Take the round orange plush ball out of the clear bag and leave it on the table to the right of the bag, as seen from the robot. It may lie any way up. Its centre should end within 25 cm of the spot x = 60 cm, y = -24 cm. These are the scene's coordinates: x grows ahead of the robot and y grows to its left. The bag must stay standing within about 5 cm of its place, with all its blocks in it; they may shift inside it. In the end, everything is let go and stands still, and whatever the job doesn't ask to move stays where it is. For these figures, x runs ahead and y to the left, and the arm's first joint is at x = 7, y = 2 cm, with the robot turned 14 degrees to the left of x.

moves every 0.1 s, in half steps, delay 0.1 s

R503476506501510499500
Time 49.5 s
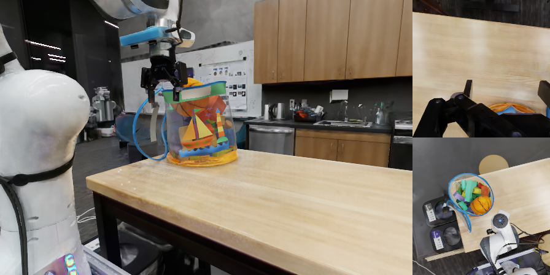C510 R469510421497599488414504551087e410427328

R504454513501518499500
R507418521503532497500
R509390525503542497500
R509370534501550499500
R510364541501552499500
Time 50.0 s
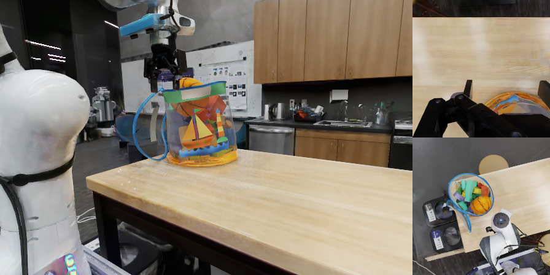C510 R470500424498600490422505563087e410427328

R514378551501554501500
R518396558501554501500
R523418568500554503500
R527430575500554503500
R528444585499554504500
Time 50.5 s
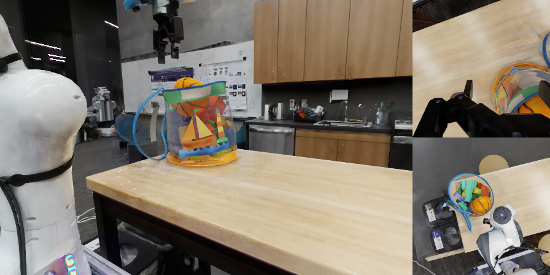C510 R473480433499600495446503584087e411426335

R530452589499554504500
R531466593500554503500
R533474598500554503500
R533482598500554503500
R533486595501550501500
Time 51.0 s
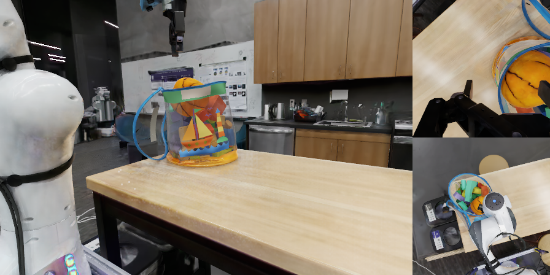C510 R478474448500600497476503597087e418423348

R528490576501540501500
R527490566501536501500
R526490557503532500500
R524490549503528500500
R523490542501524499500
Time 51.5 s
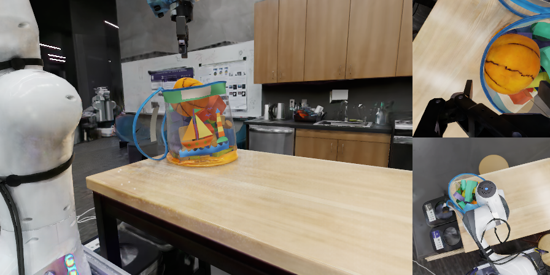C510 R482474460499600498499502600087e426423358

R518490533501520499500
R518492527501518499500
R518492524500516497500
R518492524500516497500
R520494525501516496500
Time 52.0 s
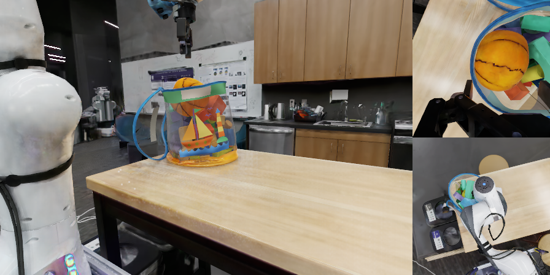C510 R483473465498600500510501599087e428424361

R520494525501516496500
R518494518500512497500
R516494513500508497500
R514494508
R514494506
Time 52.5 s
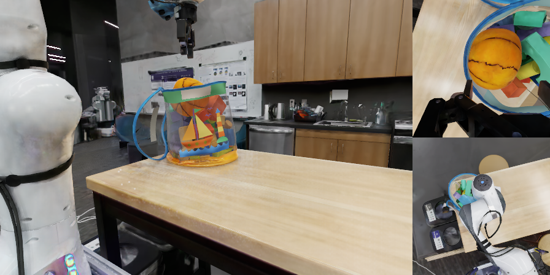C510 R484473468499600501516500599087e430424363

R513494504
R513496504
R510496504
R506498503
hold
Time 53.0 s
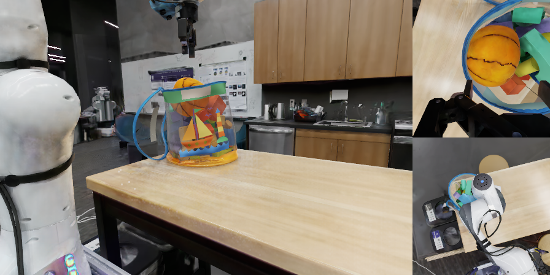C510 R485472469500600501518499598087e430424364

hold
hold
hold
hold
R499500496
R499500496
R499500496
R499500496
R499500496
R499500496
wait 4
R494522497
R492544497
R490570496
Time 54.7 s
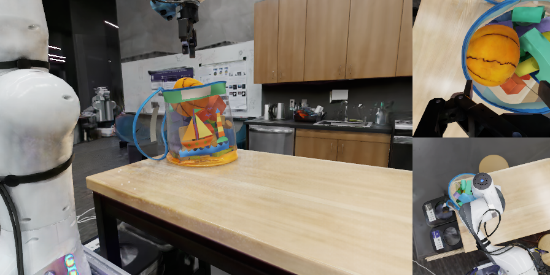C510 R485473469500600500518500598087e431424365

R489588497
R487598499
R486600497
R487588496
R489574497
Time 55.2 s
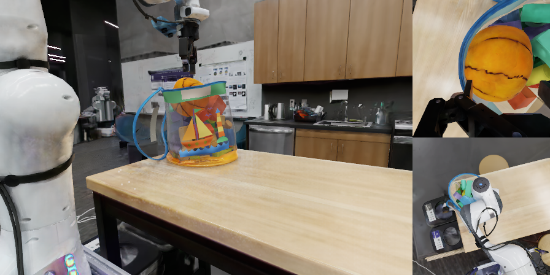C510 R485488469499600498518502598087e430424364

R489554497
R490540499
R489524500506500497460
R490512501506500497460
R490506501504500499460
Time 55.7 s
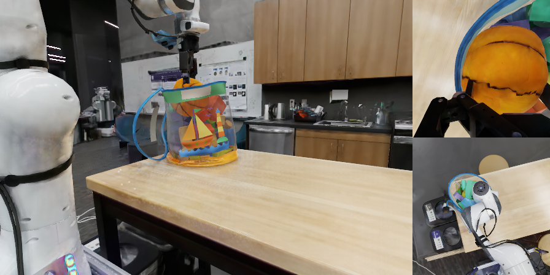C510 R485497468499600498518502598079e429424363

R492506503504500499460
R492506503504500499460
R492506503504500499460
R492504503504500499460
R493502501503500500460
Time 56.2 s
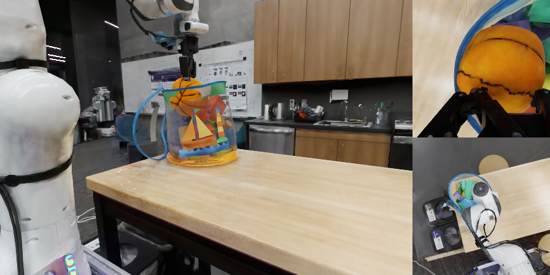C510 R484498468500600498518502598051e429424363

R494500500503500500460
R496500501
hold
hold
hold
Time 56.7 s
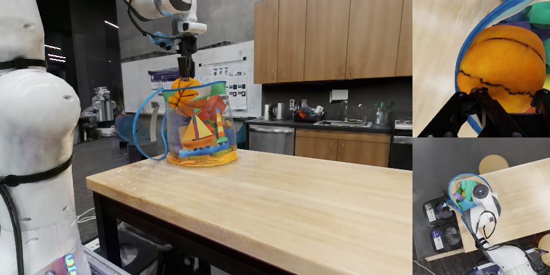C510 R484498468501600500517500598051e428424362

R500484503
R500468506
R500432506
R500400506
R500368506
R501350507
R504354507
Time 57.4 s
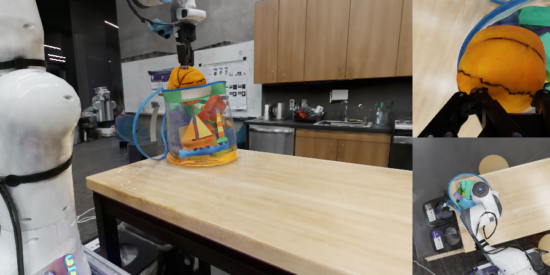C510 R483485469502600501517499598051e428424361

R507368510
R510398513496500504490
R514424514496500504490
R516458516493500504490
R516480513493500504490
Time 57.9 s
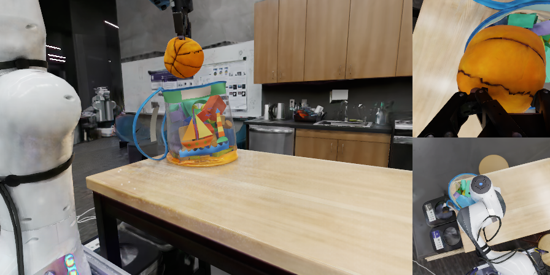C510 R482463469501600503517497598050e429424363

R516492510494500503490
R514496506493502501490
R511494503494502500490
R511494500
R513492501
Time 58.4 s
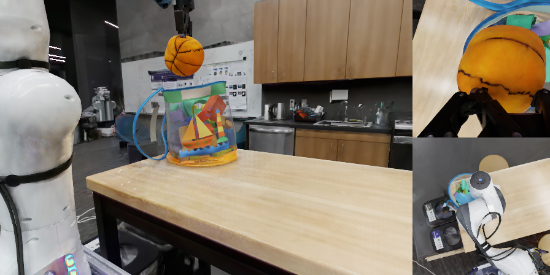C510 R482463470499600502517499598050e431424366

R513494501
R507496501
R504498501
hold
hold
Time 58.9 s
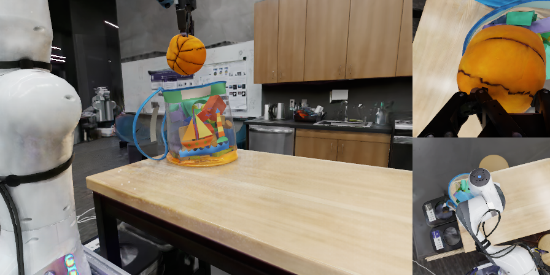C510 R484462470500600500518500598050e433425368

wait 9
R511500486
R525500472500502500490
R547500453500504500490
R562500438500506500490
R571500426501504501490
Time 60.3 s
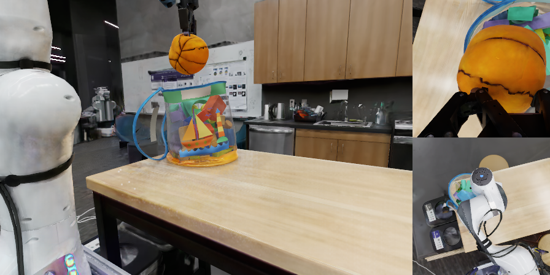C510 R487461468501600500520500598050e433425367

R572502422501504501490
R569504422501504501490
R566506425
R565508426501502501490
R565510429503502503490
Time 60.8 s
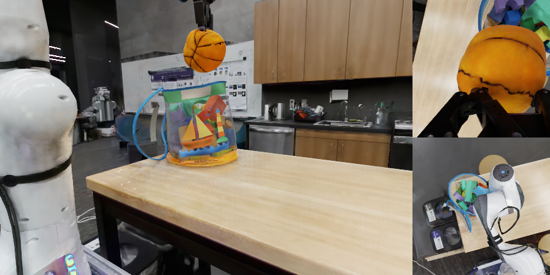C510 R501461455501600499526501597050e433424363

R565512429503502503490
R566514431504502501490
R568516432504502501490
R568516435504502501490
R569518436504502499490
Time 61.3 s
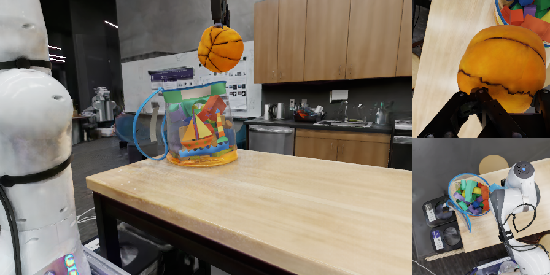C510 R513463442499600498531502595050e434424361

R571520438504502499490
R572524439506502497490
R573526438504502499490
R573530438504502499490
R573534438504502499490
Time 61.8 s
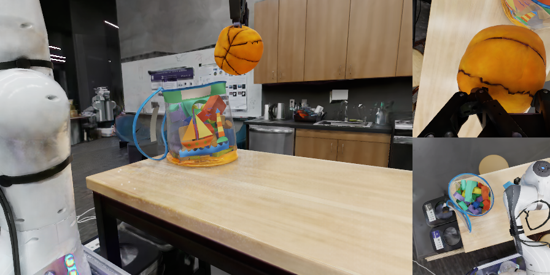C510 R525466430499600498535502593050e435424359

R573538441503502497490
R575542442503502497490
R573548446503502497490
R573552446503502497490
R571558446503502497490
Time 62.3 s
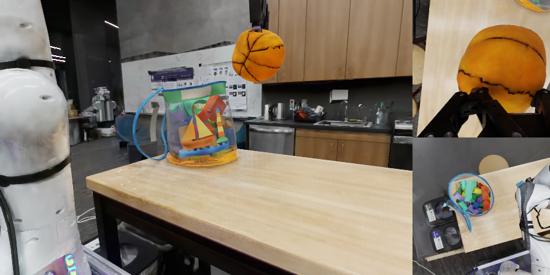C510 R537473419499600499540502592050e437424358

R569562448503502497490
R564566450503502497490
R561570453503502497490
R557576458503502497490
R551582460503504497490
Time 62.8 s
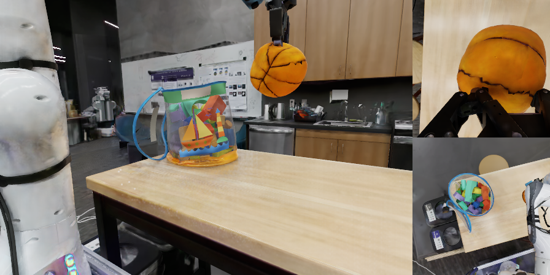C510 R547483410499600499544502590050e440425358

R547586465
R542588466504502499490
R541588467504502499490
R541588467504504499490
R540588469504504499490
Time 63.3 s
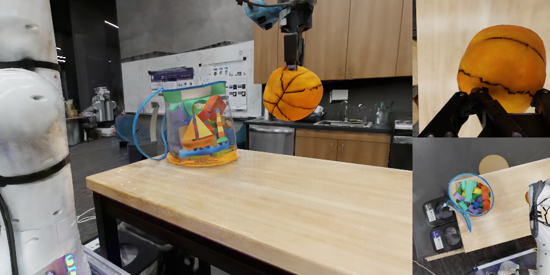C510 R554499403499600498548502588050e444425359

R540590469504504499490
R538590470
R538590473504502499490
R534592477
R531594480507500499490
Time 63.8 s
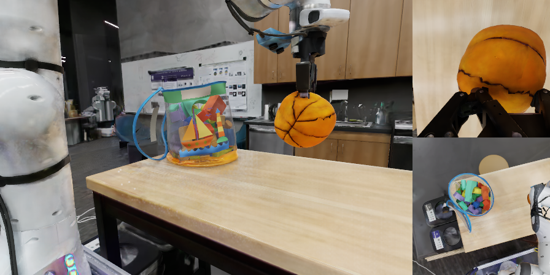C510 R560515398499600497552503586050e449427361

R527596482507498499490
R524596484507498499490
R520590489507498499490
R517586491507498499490
R514572494507498499490
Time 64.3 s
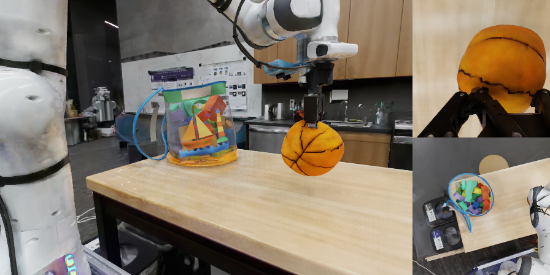C510 R564532395499600496552503585050e455429363

R510562496507498499490
R510546496507498499490
R508534497508498497490
R508520497508498497538
R507512496507498499538
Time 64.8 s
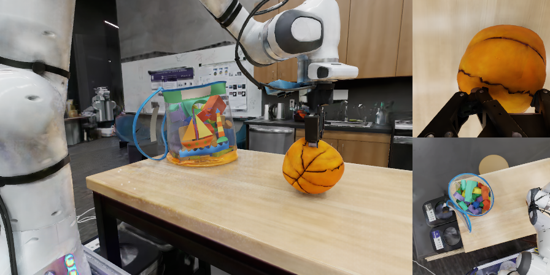C510 R564542394499600496552503585050e458431365

R507506496507498499538
R507504496507498499530
R507504496507498499521
R507504496507500499512
R504506496506500500500
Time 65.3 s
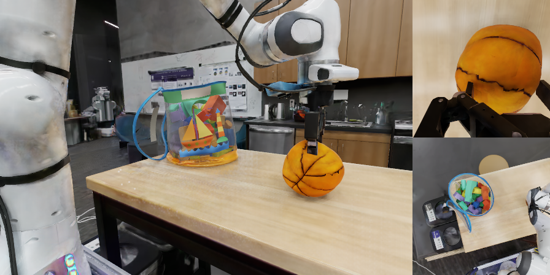C510 R565542394500600498551502586085e458431365

R501506496
R500506500
R500504503
hold
hold
